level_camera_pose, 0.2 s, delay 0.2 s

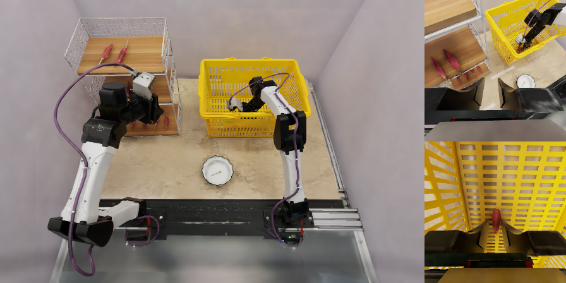R 174 924 625, -46 89 -4, -5 2 100, 34. L -187 618 471, 43 46 78, 88 -3 -47, 33. Camera 957, 1 88 48, 100 -1 0
R544731406454589496495502600034 L453655368543546578588497453033

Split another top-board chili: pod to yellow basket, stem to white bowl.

R544731406454589496495502600035 L441641372534541585593498464033
